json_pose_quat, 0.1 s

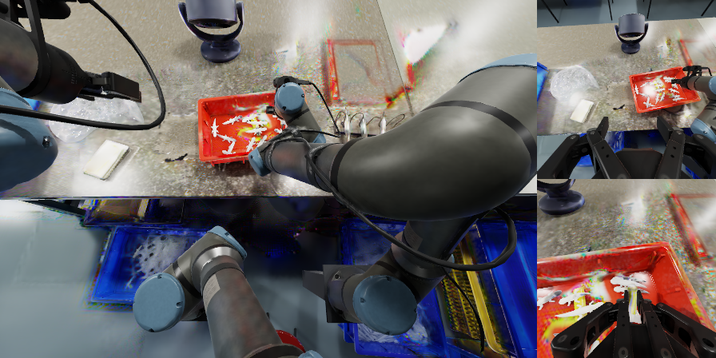R 641 -46 60, 54 -2 -84, -3 -100 0, 17. L 381 306 428, 50 -1 -86, -3 -100 -1, 88. Camera 80 6 753, 37 1 -93, 1 -100 0
{"right": {"position": [0.641, -0.046, 0.060], "rotation": [0.005, 0.959, -0.016, 0.283], "gripper": 0.017}, "left": {"position": [0.381, 0.306, 0.428], "rotation": [0.000, 0.965, -0.016, 0.260], "gripper": 0.088}}

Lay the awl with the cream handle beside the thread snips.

{"right": {"position": [0.647, -0.045, 0.071], "rotation": [0.003, 0.941, -0.016, 0.337], "gripper": 0.000}}
